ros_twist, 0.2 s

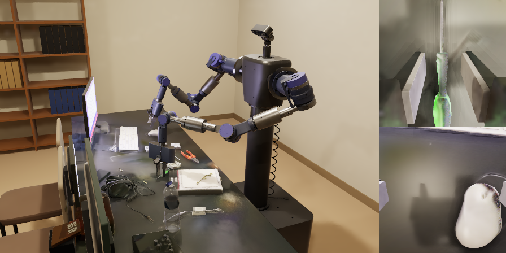R 529 -477 111, 37 -3 -93, -8 -100 0, 90. L 614 85 16, 9 6 -99, 62 -79 1, 28. Camera 1028 1676 890, -32 -88 -34, -94 34 0

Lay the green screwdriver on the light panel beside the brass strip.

right_twist: {linear: {x: 0.000, y: 0.000, z: 0.000}, angular: {x: 0.00, y: 0.00, z: 0.00}}
right_gripper: {position: 0.090}
left_twist: {linear: {x: 0.000, y: 0.000, z: 0.000}, angular: {x: 0.00, y: 0.00, z: 0.00}}
left_gripper: {position: 0.027}
